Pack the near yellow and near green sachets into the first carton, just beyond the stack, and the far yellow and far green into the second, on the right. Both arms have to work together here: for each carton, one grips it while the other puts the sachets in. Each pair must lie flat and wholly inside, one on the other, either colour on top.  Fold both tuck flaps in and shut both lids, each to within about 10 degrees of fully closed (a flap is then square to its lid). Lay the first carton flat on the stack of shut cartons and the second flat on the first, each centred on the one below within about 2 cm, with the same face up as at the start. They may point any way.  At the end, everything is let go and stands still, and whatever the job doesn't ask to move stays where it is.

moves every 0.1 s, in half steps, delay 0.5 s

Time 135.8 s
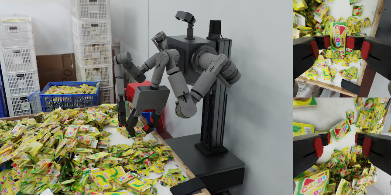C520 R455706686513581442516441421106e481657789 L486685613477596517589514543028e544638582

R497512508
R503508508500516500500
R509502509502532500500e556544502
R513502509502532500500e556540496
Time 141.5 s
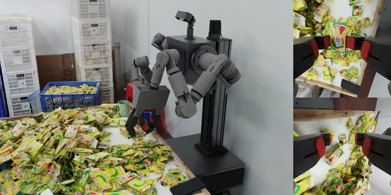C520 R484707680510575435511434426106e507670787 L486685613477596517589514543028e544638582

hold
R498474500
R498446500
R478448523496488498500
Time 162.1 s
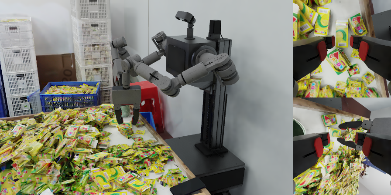C520 R456680725521572434520430431106e471653816 L463709701499595532600500503064e519620628

hold
hold
L500500500500500500512
hold
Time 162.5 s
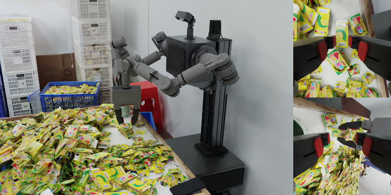C520 R456680725521572434520430431106e471653816 L463709701499595532600500503067e519620628

hold
L500500500500500500513
hold
hold
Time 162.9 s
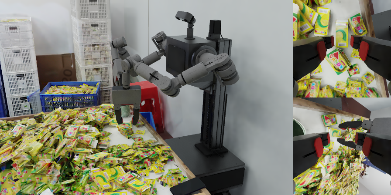C520 R456680725521572434520430431106e471653816 L463709701499595532600500503072e519620628

L500500500500500500512
hold
hold
L500500500500500500512
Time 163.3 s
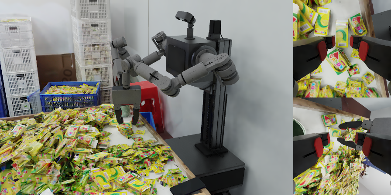C520 R456680725521572434520430431106e471653816 L463709701499595532600500503064e519620628

hold
hold
L500500500500500500511
hold
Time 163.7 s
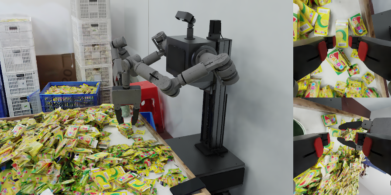C520 R456680725521572434520430431106e471653816 L463709701499595532600500503068e519620628

hold
L500500500500500500510
hold
hold
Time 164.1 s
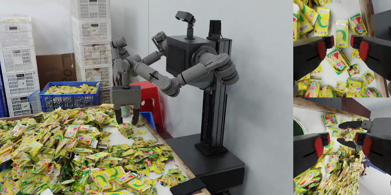C520 R456680725521572434520430431106e471653816 L463709701499595532600500503071e519620628

L500500500500500500509
hold
L500500500500500500505
L500500500500500500510
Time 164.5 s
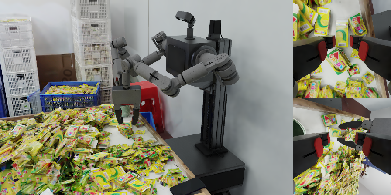C520 R456680725521572434520430431106e471653816 L463709701499595532600500503064e519620628

hold
hold
L500500500500500500509
hold
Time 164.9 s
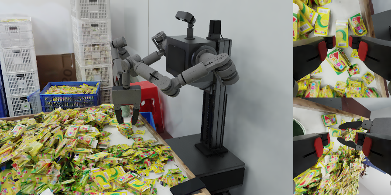C520 R456680725521572434520430431106e471653816 L463709701499595532600500503068e519620628

hold
L500500500500500500510
hold
hold
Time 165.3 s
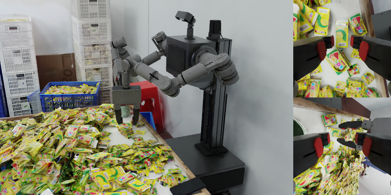C520 R456680725521572434520430431106e471653816 L463709701499595532600500503070e519620628

L500500500500500500509
hold
hold
L500500500500500500509
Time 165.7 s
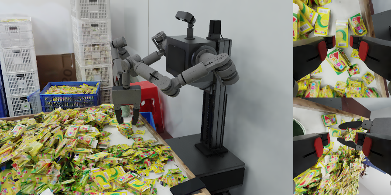C520 R456680725521572434520430431106e471653816 L463709701499595532600500503065e519620628

hold
hold
L500500500500500500509
hold
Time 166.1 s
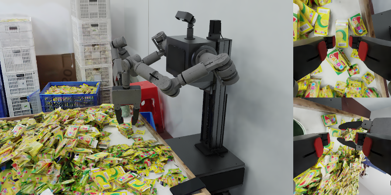C520 R456680725521572434520430431106e471653816 L463709701499595532600500503069e519620628

hold
L500500500500500500509
hold
hold
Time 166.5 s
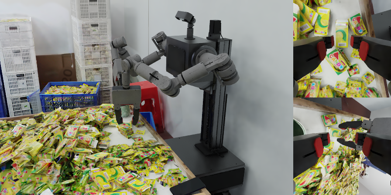C520 R456680725521572434520430431106e471653816 L463709701499595532600500503071e519620628

L500500498500500500509
hold
hold
L500500500500500500509
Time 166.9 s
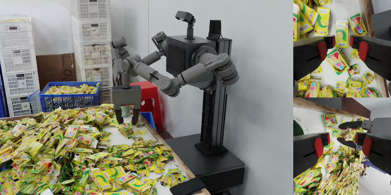C520 R456680725521572434520430431106e471653816 L463709701499595532600500503065e519620628

hold
L500500500500500500505
L500500500500500500509
hold
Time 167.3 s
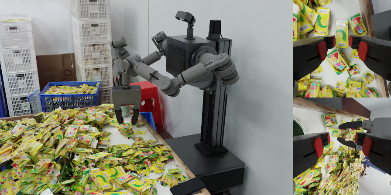C520 R456680725521572434520430431106e471653816 L463709701499595532600500502069e519620628

hold
L500500500500500500509
hold
L500500500500500500505
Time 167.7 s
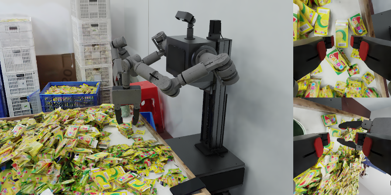C520 R456680725521572434520430431106e471653816 L463709701499595532600500502070e519620628

L498500500500500500510
hold
L500500502500500500505
L500500500500500500508
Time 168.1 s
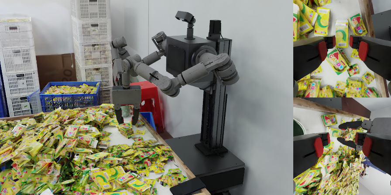C520 R456680725521572434520430431106e471653816 L463709701499595532600500502064e519620628

hold
L500500500500500500507
L500500500500500500509
hold
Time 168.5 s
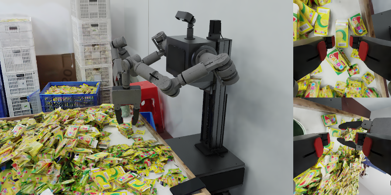C520 R456680725521572434520430431106e471653816 L463709701499595532600500503071e519620628

L500500500500500500506
L500500500500500500507
hold
L500500500500500500506
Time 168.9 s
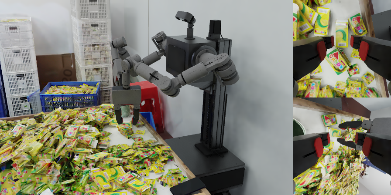C520 R456680725521572434520430431106e471653816 L463709701499595532600500503069e519620628

L500500500500500500508
hold
L500500500500500500506
L500500500500500500509
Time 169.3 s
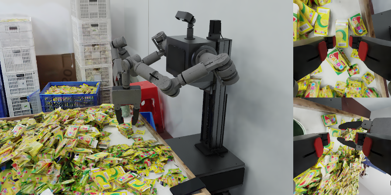C520 R456680725521572434520430431106e471653816 L463709701499595532600500503066e519620628

hold
L500500500500500500506
L500500500500500500508
hold
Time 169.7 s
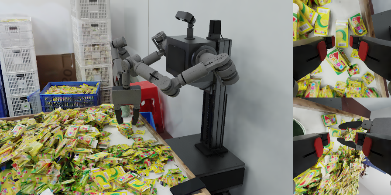C520 R456680725521572434520430431106e471653816 L463709701499595532600500503071e519620628

L500500500500500500506
L500500500500500500509
hold
L500500500500500500506
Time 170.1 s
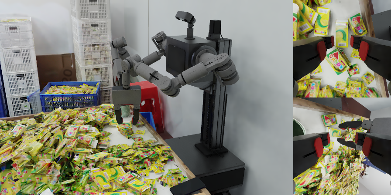C520 R456680725521572434520430431106e471653816 L463709701499595532600500503069e519620628

L500500500500500500508
L498510504
L496522506500500502508
L496524504500500502510
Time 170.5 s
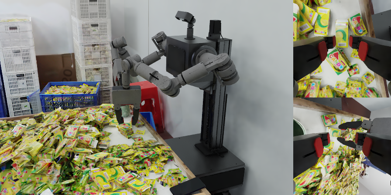C520 R456680725521572434520430431106e471653816 L463709701499595532600500503066e519620628

L500526500
L500520500500500500507
L500518500500500500507
L500510498
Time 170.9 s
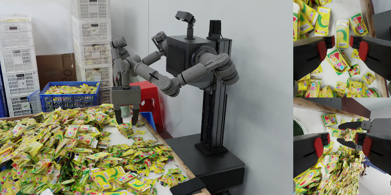C520 R456680725521572434520430431106e471653816 L462710701498595532600501503073e519621628

hold
L500500500500500500510
L500500500500500500505
hold
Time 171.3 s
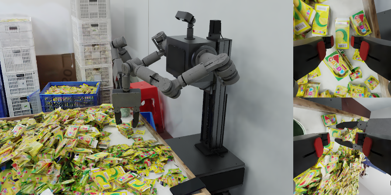C520 R456680725521572434520430431106e471653816 L462715702498595532600501503073e520623628

hold
L500500500500500500510
hold
hold
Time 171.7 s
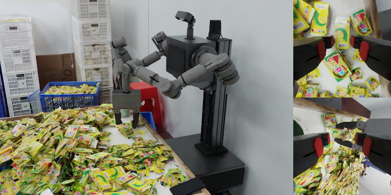C520 R456680725521572434520430431106e471653816 L462716702498595532600501503073e520624628

hold
L500500500500500500510
hold
hold
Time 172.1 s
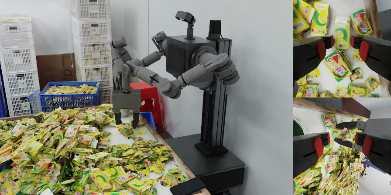C520 R456680725521572434520430431106e471653816 L462716702498595532600501503073e520624628

hold
L500500500500500500509
hold
hold
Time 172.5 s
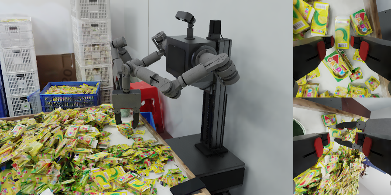C520 R456680725521572434520430431106e471653816 L462716702498595532600501503072e520624628

hold
L500500500500500500510
L500500500500500500506
hold
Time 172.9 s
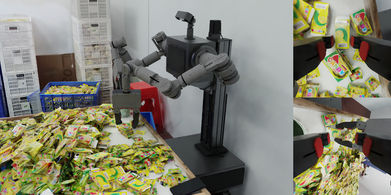C520 R456680725521572434520430431106e471653816 L462716702498595532600501503072e520624628

hold
L500500500500500500509
L500500500500500500506
hold
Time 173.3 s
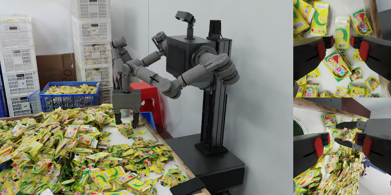C520 R456680725521572434520430431106e471653816 L462716702498595532600501503074e520624628

hold
L500500500500500500509
L500500500500500500506
hold
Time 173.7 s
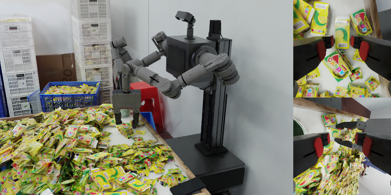C520 R456680725521572434520430431106e471653816 L462716702498595532600501503074e520624628

hold
L500500500500500500509
L500500500500500500507
hold
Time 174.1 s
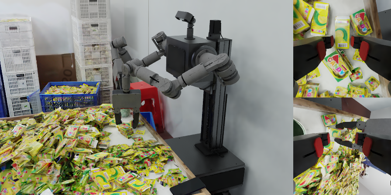C520 R456680725521572434520430431106e471653816 L462716702498595532600501503074e520624628

hold
L500500500500500500509
L500500500500500500505
hold
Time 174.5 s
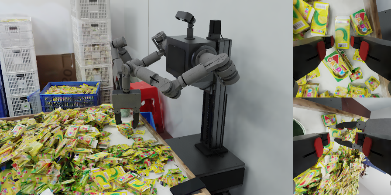C520 R456680725521572434520430431106e471653816 L462716702498595532600501503074e520624628

hold
L500500500500500500508
L500500500500500500508
hold
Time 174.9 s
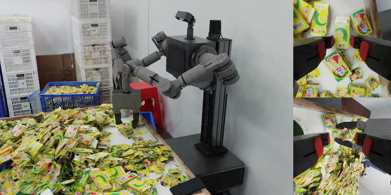C520 R456680725521572434520430431106e471653816 L462716702498595532600501503074e520624628

hold
L500500500500500500507
L500500500500500500508
hold
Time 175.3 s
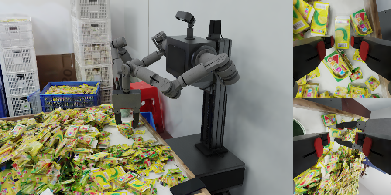C520 R456680725521572434520430431106e471653816 L462716702498595532600501503075e520624628

hold
L500500500500500500507
L500500500500500500509
hold
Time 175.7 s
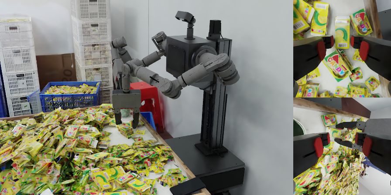C520 R456680725521572434520430431106e471653816 L462716702498595532600501503075e520624628

hold
L500500500500500500507
L500500500500500500507
hold
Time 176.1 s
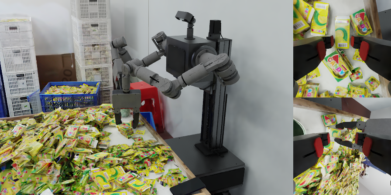C520 R456680725521572434520430431106e471653816 L462716702498595532600501503075e520624628

hold
L500500500500500500506
L500500500500500500509
hold
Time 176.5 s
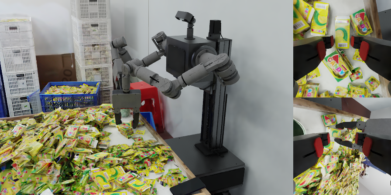C520 R456680725521572434520430431106e471653816 L462716702498595532600501503076e520624628

hold
L500502500500500500505
L500500500500500500509
hold
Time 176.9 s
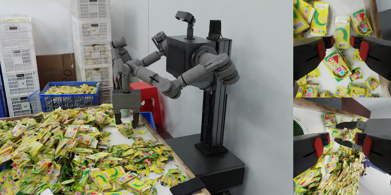C520 R456680725521572434520430431106e471653816 L462716702498595532600501503076e520624628

hold
L500500500500500500508
L500500500500500500506
hold
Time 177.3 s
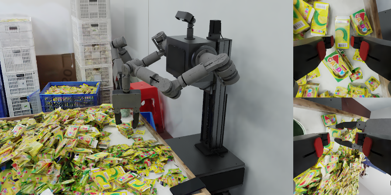C520 R456680725521572434520430431106e471653816 L462716702498595532600501503075e520624628

hold
L500500500500500500510
hold
hold
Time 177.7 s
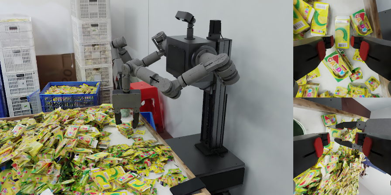C520 R456680725521572434520430431106e471653816 L462716702498595532600501503073e520624628

hold
L500500500500500500510
hold
hold
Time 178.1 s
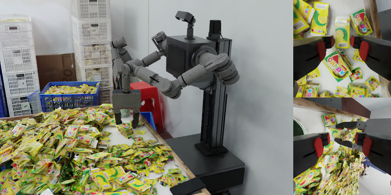C520 R456680725521572434520430431106e471653816 L462716702498595532600501503072e520624628

hold
L500500500500500500510
hold
hold
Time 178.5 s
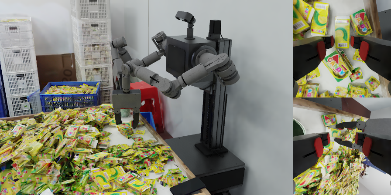C520 R456680725521572434520430431106e471653816 L462716702498595532600501503072e520624628

hold
L500500500500500500510
hold
hold
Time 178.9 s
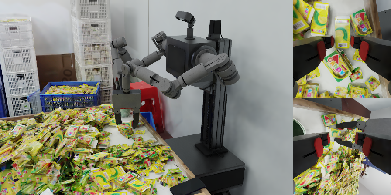C520 R456680725521572434520430431106e471653816 L462716702498595532600501503072e520624628

L500500500500500500505
L500500500500500500508
hold
hold
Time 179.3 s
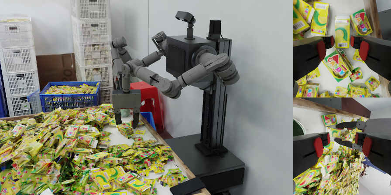C520 R456680725521572434520430431106e471653816 L462716702498595532600501503071e520624628

L500500500500500500505
L500500500500500500509
hold
hold
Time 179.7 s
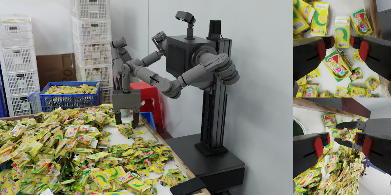C520 R456680725521572434520430431106e471653816 L462716702498595532600501503071e520624628

hold
L500500500500500500509
hold
hold
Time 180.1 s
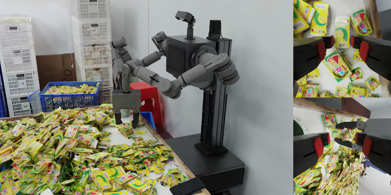C520 R456680725521572434520430431106e471653816 L462716702498595532600501503072e520624628

hold
L500500500500500500510
L500500500500500500506
hold
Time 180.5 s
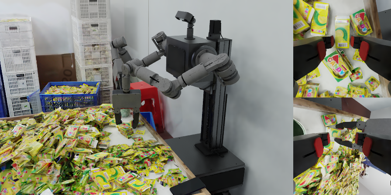C520 R456680725521572434520430431106e471653816 L462716702498595532600501503072e520624628

hold
L500500500500500500510
L500500500500500500505
hold
